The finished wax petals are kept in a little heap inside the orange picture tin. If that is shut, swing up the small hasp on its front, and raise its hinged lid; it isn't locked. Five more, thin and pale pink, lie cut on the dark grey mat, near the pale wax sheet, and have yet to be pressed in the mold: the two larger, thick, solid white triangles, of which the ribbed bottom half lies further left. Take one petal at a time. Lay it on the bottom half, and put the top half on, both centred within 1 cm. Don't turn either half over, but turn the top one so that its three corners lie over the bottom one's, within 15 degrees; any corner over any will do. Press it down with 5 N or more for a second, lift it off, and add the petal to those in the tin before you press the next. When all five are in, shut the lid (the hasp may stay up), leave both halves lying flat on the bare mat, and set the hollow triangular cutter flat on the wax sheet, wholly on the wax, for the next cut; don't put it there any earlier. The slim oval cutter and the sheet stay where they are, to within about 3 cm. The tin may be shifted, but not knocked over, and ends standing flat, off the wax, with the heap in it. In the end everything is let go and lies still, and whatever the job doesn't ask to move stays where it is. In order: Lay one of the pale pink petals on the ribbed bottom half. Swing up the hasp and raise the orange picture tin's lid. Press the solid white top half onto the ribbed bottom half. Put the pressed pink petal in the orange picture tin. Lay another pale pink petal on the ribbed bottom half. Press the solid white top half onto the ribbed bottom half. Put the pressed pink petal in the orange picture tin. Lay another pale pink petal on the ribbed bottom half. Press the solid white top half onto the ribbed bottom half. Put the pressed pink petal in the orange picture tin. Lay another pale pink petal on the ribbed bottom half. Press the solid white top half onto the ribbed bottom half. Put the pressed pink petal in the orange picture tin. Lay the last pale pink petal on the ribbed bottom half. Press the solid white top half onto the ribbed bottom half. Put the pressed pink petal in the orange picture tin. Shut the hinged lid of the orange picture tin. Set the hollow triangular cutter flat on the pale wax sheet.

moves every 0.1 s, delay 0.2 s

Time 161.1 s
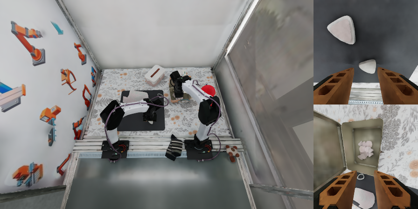C561 R538709387505594533513532406034 L479738335498600497600502500048

L502497501502496499500
L501496501502497499500
L501496501501497499500
L501496500501497499500
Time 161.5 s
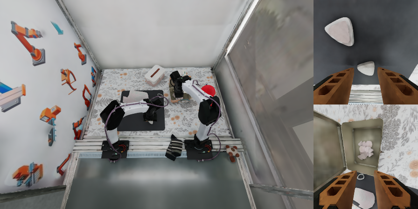C561 R538709387505594533513532406034 L480738336499600498600501501048

L501496500501497499500
L501496500
L501496500
L501496500
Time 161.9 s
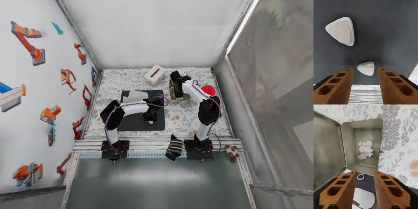C561 R538709387505594533513532406034 L480738336499600498600501504048

L501497500
L500497500
hold
hold
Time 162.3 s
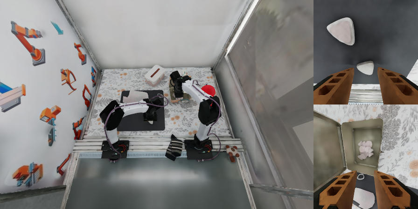C561 R538709387505594533513532406034 L480738336500600499600500505048

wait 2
L499503500500502500500
L498505500500504500500
L499506501500504500500
L500506502501504500500
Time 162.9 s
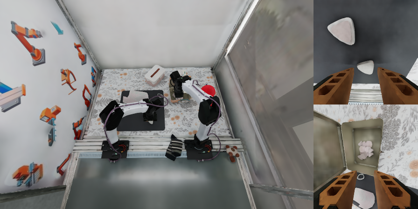C561 R538709387505594533513532406034 L480738335500600498600500505048

L502506503501503500500
L501507502
L501506502
L500506501
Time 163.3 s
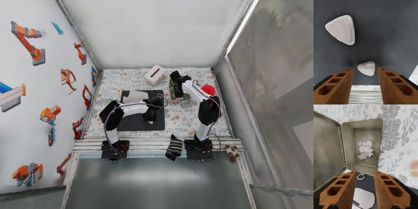C561 R538709387505594533513532406034 L480739335500600499600500504048

L500505501
L499505501
L500505501
L500505501
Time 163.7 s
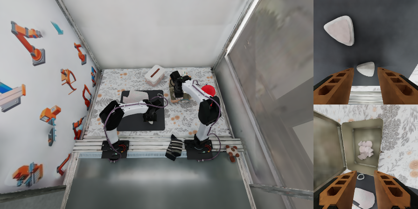C561 R538709387505594533513532406034 L480739335501600499600499504048

L499505501
L499505501
L499504500
L498504500
L499502500
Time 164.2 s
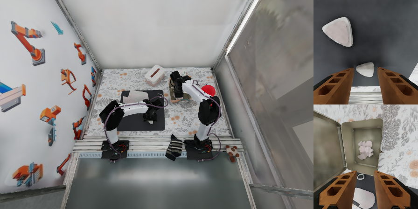C561 R538709387505594533513532406034 L480740336501600499600499502048

hold
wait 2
L499500501500500500494
L500500501500500500494
L500500501500500500488
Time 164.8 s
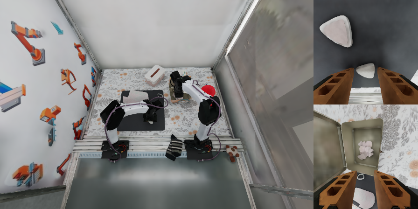C561 R538709387505594533513532406034 L480740335500600499600500501045

L500500501500500500488
L500500501500500500488
L500499501500500500488
L500499501500500500494
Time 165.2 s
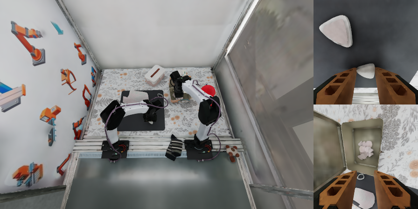C561 R538709387505594533513532406034 L480740335500600499600500501037

L500499501500499500494
L500490501500499500494
L500481500500500500504
L499467503
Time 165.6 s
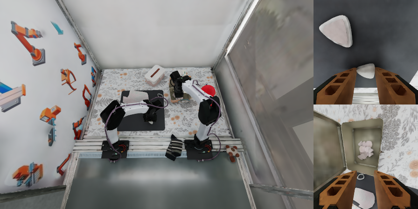C561 R538709387505594533513532406034 L480740335500600499600500501037

L497453506
L487453524501498499500
L476457538
L469472544500497501500
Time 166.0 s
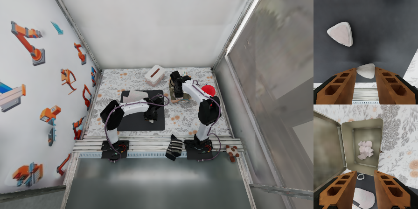C561 R538709387505594533513532406034 L481733338501600499600499500037

L471483539
L480494524498502502500
L486501514497503502500
L491500506498502502500
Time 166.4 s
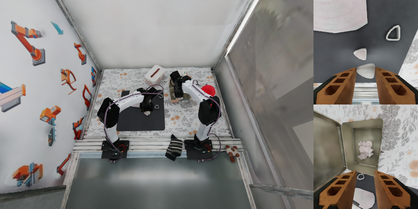C561 R538709387505594533513532406034 L473728353501600501600499505037

L495496503
L498494501
L498493501
L498493501
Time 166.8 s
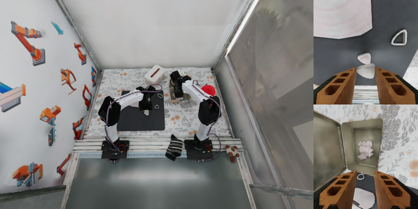C561 R538709387505594533513532406034 L472729354500600499600500503037

L498494501
L498496500
L498498500
hold
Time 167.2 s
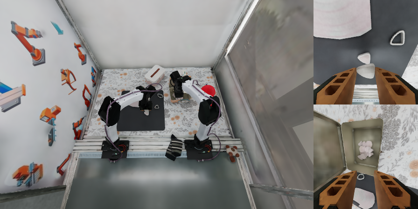C561 R538709387505594533513532406034 L472728354500600499600500503037

hold
hold
hold
L499509501
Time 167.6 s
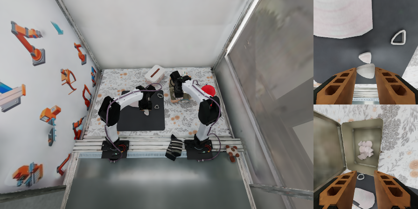C561 R538709387505594533513532406034 L471728354500600499600500504037

L497518502500499499500
L497524502
L498529501
L501526501
L504523501
L504518502
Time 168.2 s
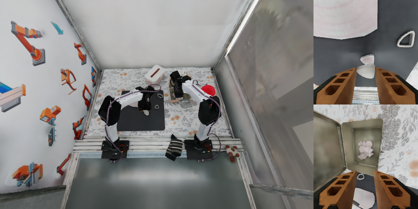C561 R538709387505594533513532406034 L470732354499600498600501505037

L503516501
L502514500
L501513499
L501512498
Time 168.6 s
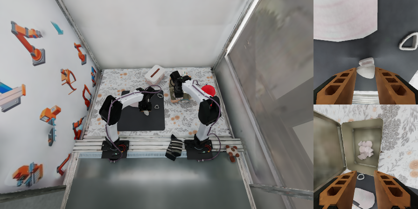C561 R538709387505594533513532406034 L470734355500600499600500505037

L501512498
L501511498
L501511498
L501509498
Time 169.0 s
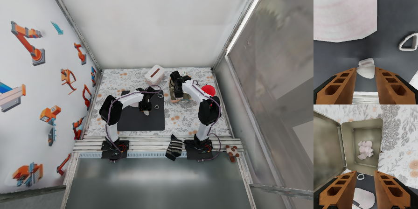C561 R538709387505594533513532406034 L470735355500600499600500505037

L502505499
L502502500
L502500500
hold
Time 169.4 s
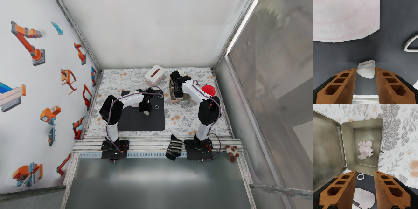C561 R538709387505594533513532406034 L470737355500600499600500505037

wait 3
L500502498
L500505498
L497512495498500502500
L496519493496500503500
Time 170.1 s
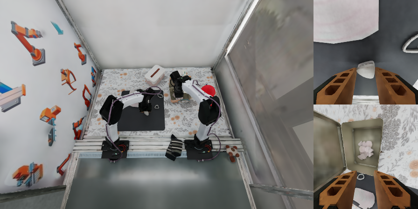C561 R538710387505594533513532406034 L470738355500600499600500505037

L496518493496500503500
L496518493496500503500
L495518492496500503500
L495518492496500503500
L495518492496500503500
L495518492496500503500
L495518492496500503500
L495518492496500503500
L495518492496500503500
L495518492496500503500
L495518492496500503500
L495518492496500503500
L495518492496500503500
L495518492496500503500
L495518492496500503500
L495518492496500503500
L497507495497500502500
L500495498499500501500
L500485498
L501476499
L502469497
L503463496
L509471479
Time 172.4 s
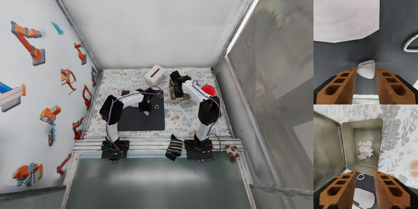C561 R538710387505594533513532406034 L470736355500600499600500504037

L516478464
L522485451
L520492446
L513503458500495500500
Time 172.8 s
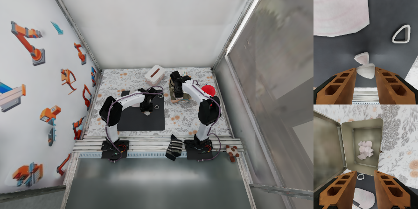C561 R538710387505594533513532406034 L476731348500600499600500500037

L511510471501493499500
L508512487502493497500
L508511497503494496500
L508508502503495496500
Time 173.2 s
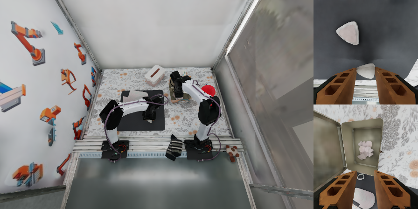C561 R538710387505594533513532406034 L478737335496600496600504501037

L507507502503496496500
L506504501502497497500
L504502500501497498500
L504499500501497499500
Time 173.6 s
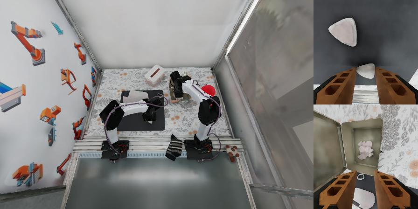C561 R538710387505594533513532406034 L479739336499600499600501502037

L504499499
L503499499
L503499499
L503499499
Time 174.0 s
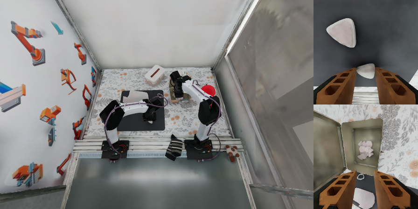C561 R538710387505594533513532406034 L479739336499600499600501503037

L503499499
L502499500
hold
hold
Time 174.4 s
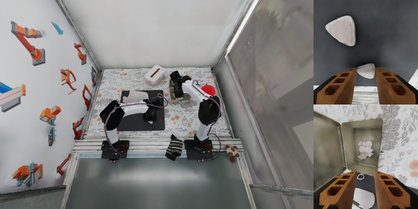C561 R538710387505594533513532406034 L480739335499600499600501505037

hold
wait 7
R491500496498494499500 L501499501500500500514
R482500493497489499500 L501498501500500499510
R462501484494476498500 L500487501500500499506
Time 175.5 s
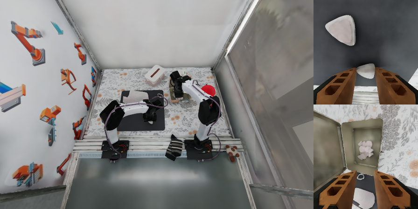C561 R538710387505594533513532406034 L480739335499600499600501505041

R447500477491465498500 L498477501
R434500471489456497500 L474472499
R430502467488452496500 L447471494
R430508464487450495500 L420476490
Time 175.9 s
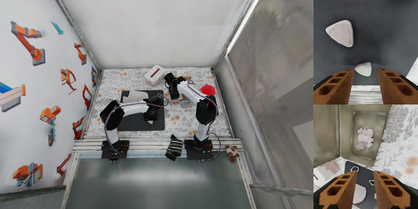C561 R522711383499596528540526412034 L481737337502600500600498505048

R432512462486449494500 L406485486497502504500
R435517462486449493500 L405494484496505505500
R437520463486449493500 L409496483496507505500
R440524463487450493500 L422500483496508504500
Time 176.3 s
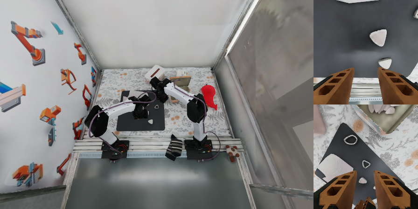C561 R493717374493599513583513445034 L454729338504600502599496512048

R442526463487452492500 L433504482496509503500
R457529468489460493500 L453509482496510503500
R470531474490468493500 L467511482496510503500
R492528482492480494500 L482508484496509502500
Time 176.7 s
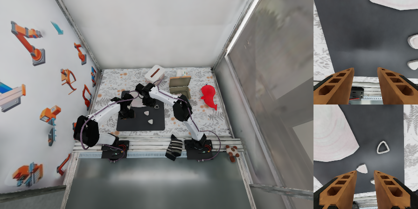C561 R472726366494600503598506483034 L435729338502600502599497513048

R500523491494489497500 L489505487498507502500
R504515495496494499500 L493502490499504501500
R503513497497497500500 L494502489499503501500
R500508499 L494502490498502501500
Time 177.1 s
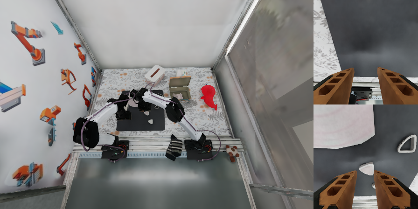C561 R470734362500600497600500498034 L432731336502600500600498507048

R499504500 L494503490498502501500
R499502499 L494502491
R500502499 L496501493
R501502498 L497500496
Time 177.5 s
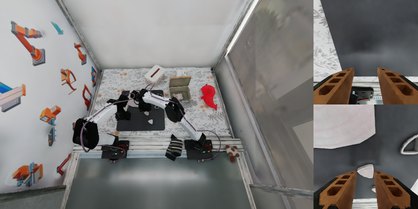C561 R469736362500600497600500499034 L431731335501600500600499505048

R501502498 L498500497
R501502498 L498501497
L499501497
hold
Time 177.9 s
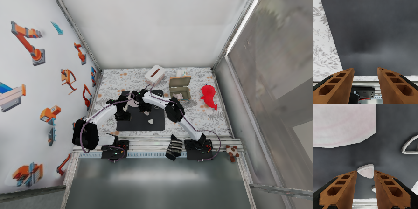C561 R469736361500600495600500500034 L431731334501600499600499504048

hold
hold
hold
hold
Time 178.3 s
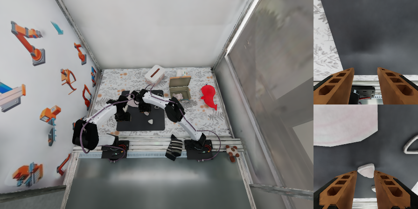C561 R469737361499600495600501500034 L431731333501600499600499504048

R501501500
R501502500500499500500
R501503500
R499502500
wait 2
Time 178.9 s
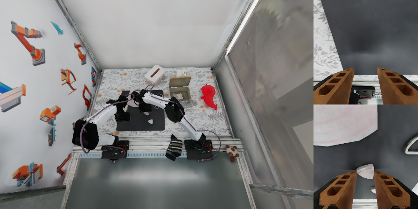C561 R470738361500600494600500501034 L431731333501600499600499504048

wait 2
R500501501501500500495
R500501501501500500495
R501501501501500500494
R502501501501500499494
R503501501501500499494
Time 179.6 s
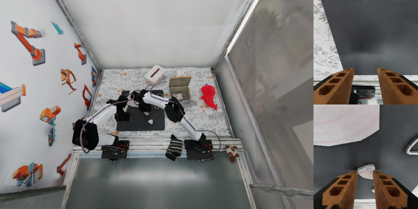C561 R469738361499600494600501501028 L430731333501600499600499504048

R503501501501500499494
R503501501501500499495
R503501501501500498495
R503501501501500498507
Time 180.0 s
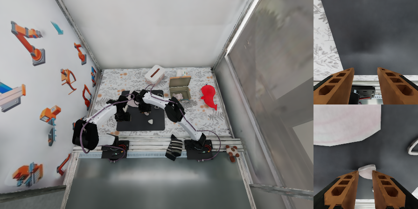C561 R469738361498600494600502501026 L430731333501600499600499504048

R503501501
R504490501
R504479501
R512462505502506499500
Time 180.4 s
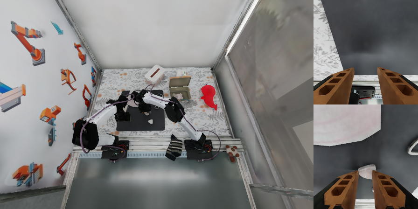C561 R469738361498600494600502501026 L430731333501600499600499504048

R520446509503511501500
R543442518506526503500 L509499506500498500500
R562436528510540506500 L518499511500496500500
R576439535513551507500 L539498524501491500500
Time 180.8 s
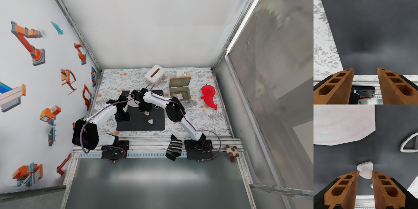C561 R476730362498600494599501490026 L431732333500600498600500505048

R574447543517555508500 L556494539503486500500
R571461544518557507500 L569491551505482499500
R571469543518558506500 L574491555506478498500
R572474543519558506500 L575493555505476498500
